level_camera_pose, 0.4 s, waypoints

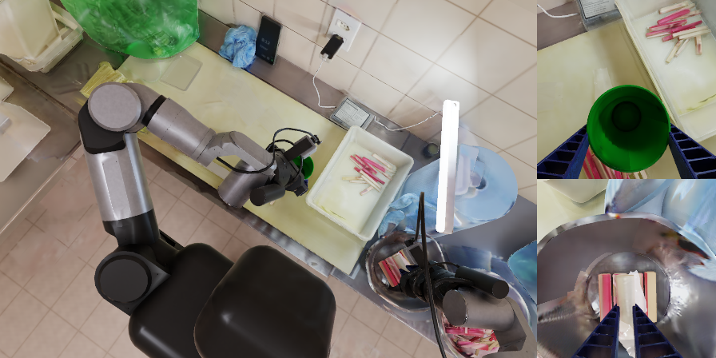R 382 918 -25, -15 94 30, 89 0 45, 17. L 80 841 248, 47 82 33, 57 0 -82, 84. Camera 962, 0 97 25, 100 0 0
R595730244485594530589500545017 L520710312547582533557500418084

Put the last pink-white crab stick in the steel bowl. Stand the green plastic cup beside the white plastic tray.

R596731244485594530590500545015 L520713311547582533557500418082
